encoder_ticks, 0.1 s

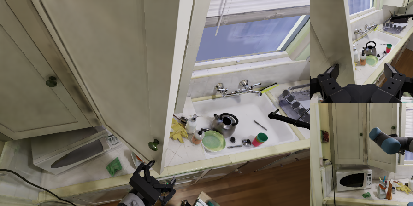R joints -195 -133 121 -106 -147 58, 216 -134 509, 2 -88 -48, -100 -2 0, 85. Camera 146 -5 1152, 36 -44 -82, -77 -64 0
-170,532,3427,847,370,2712,85

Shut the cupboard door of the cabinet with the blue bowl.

-224,535,3435,787,398,2648,85
